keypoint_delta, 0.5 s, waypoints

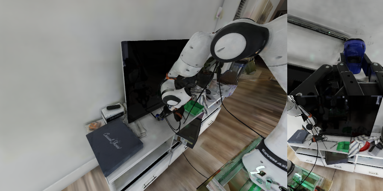R 155 614 658, -37 88 29, -53 5 -85, 31. Camera 670, 2 53 85, 100 -3 0

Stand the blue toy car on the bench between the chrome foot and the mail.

R484496484494510461527506513
